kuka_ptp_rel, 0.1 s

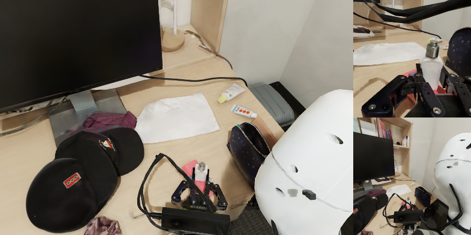R joints 4 51 44 -125 -112 69 -21, 520 191 68, 76 -63 -13, -64 -77 1, 31. Camera 316 398 686, 51 -33 -79, -54 -84 0

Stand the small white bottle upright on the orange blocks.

PTP_REL {A1 0.05, A2 0.16, A3 -0.02, A4 0.16, A5 0.00, A6 -0.25, A7 0.15}
GRIP(18.9)
